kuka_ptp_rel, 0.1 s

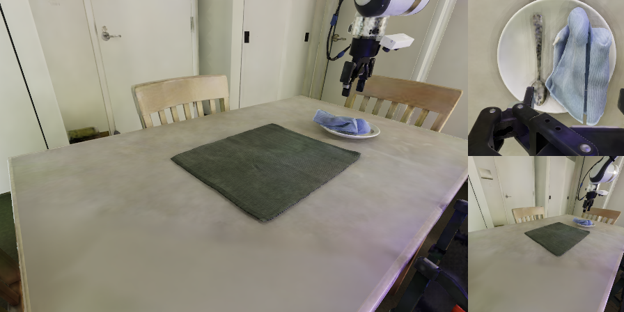R joints -39 29 12 -108 -11 137 -23, 563 -311 137, 1 -5 -100, 0 100 -5, 88. Camera 190 508 322, 67 -58 -47, -64 -77 4

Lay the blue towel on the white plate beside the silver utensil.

PTP_REL {A1 0.05, A2 0.11, A3 -0.01, A4 0.94, A5 -0.04, A6 -0.84, A7 -0.10}
GRIP(87.9)
